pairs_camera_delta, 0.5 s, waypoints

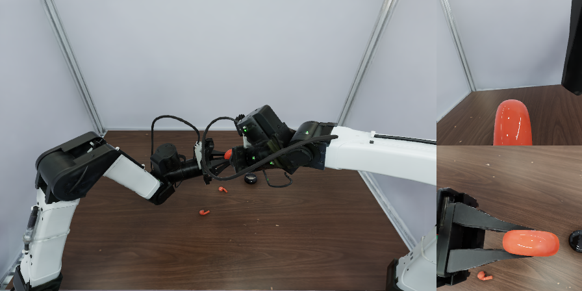R 54 39 621, -39 12 91, 91 -12 40, 36. L 33 40 691, 96 -24 10, 26 76 -59, 20. Camera 654, 0 -77 -63

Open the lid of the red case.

R: position x=-4 y=-24 z=+24 rotation rx=+3.0 ry=+3.8 rz=+6.4 grip=-17 | L: position x=-1 y=-21 z=-3 rotation rx=-10.6 ry=+4.8 rz=-4.2 grip=-10
